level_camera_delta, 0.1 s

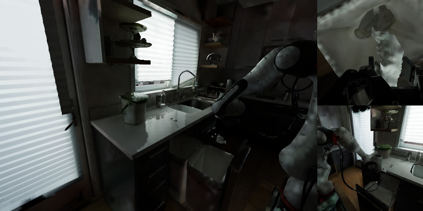R 447 492 821, 0 100 0, -94 0 -34, 44. Camera 477, 1 29 96, 100 -3 0

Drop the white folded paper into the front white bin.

R499501502500500500460
